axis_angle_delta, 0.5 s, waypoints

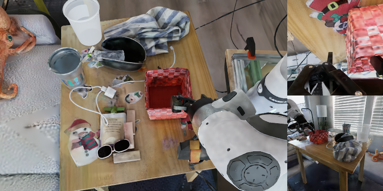R 339 121 75, 12 -69 -71, 99 3 13, 68. Camera 452 415 660, 3 -45 -89, -100 -5 -1

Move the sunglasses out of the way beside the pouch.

position: -0.1 1.7 3.4; rotation: 0.03 0.53 0.85 1.1; gripper: 6.7
